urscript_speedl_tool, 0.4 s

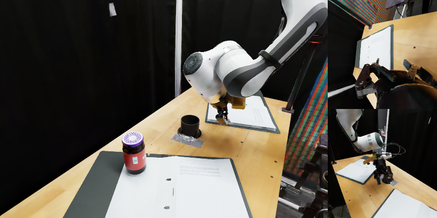R 274 377 632, 56 72 42, -23 62 -75, 88. Camera 474, 0 50 87, 100 1 0

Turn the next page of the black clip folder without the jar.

speedl(in_tool([0.064, -0.056, 0.115, 0.05, 0.05, 0.03]), a=5)
rq_move(0)
